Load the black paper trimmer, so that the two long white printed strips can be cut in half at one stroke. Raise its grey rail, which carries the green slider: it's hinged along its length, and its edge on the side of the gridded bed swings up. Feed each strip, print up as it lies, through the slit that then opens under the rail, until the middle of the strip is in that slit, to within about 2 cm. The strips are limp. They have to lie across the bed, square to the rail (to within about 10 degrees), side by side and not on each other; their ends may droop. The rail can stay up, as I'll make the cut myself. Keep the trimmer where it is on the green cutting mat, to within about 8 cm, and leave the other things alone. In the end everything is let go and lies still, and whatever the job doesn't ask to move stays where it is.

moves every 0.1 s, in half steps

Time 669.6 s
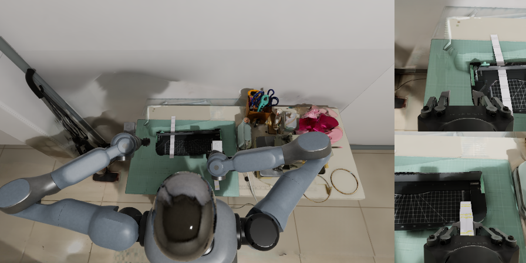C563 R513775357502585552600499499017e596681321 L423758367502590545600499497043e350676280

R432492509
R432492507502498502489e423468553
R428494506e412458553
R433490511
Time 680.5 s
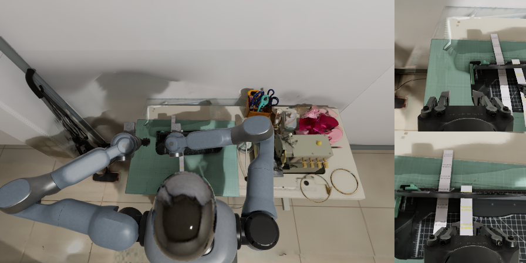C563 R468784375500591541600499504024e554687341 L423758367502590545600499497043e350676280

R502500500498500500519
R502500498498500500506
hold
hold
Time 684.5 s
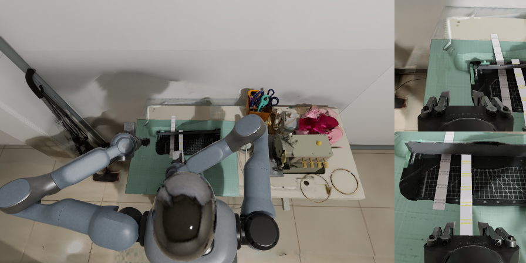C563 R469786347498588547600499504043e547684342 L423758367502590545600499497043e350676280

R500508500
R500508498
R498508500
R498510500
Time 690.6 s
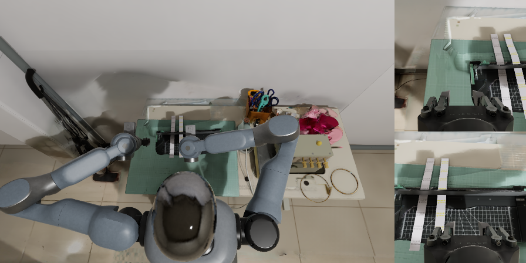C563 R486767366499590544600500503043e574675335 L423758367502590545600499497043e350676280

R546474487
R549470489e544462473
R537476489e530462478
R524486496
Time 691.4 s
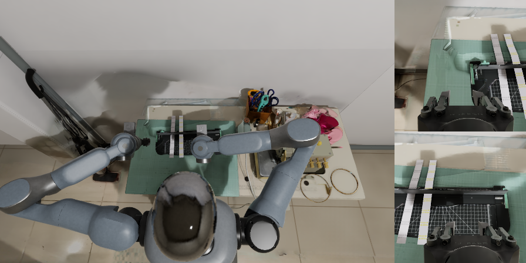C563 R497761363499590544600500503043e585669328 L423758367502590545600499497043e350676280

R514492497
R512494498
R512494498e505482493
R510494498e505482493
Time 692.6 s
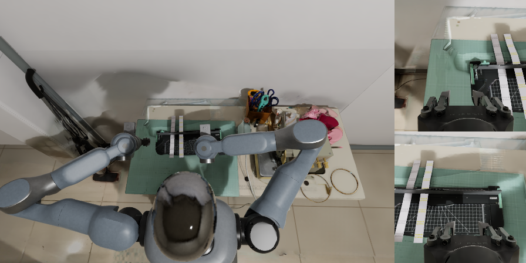C563 R500759362499590544600500503043e588666325 L423758367502590545600499497043e350676280

hold
hold
hold
hold
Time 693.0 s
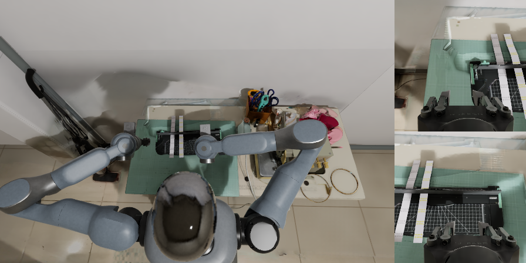C563 R501759362499590544600500503043e588666325 L423758367502590545600499497043e350676280

hold
hold
hold
hold
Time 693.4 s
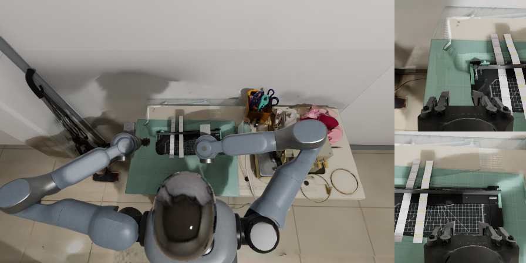C563 R501759362499590544600500503043e588666325 L423758367502590545600499497043e350676280

done
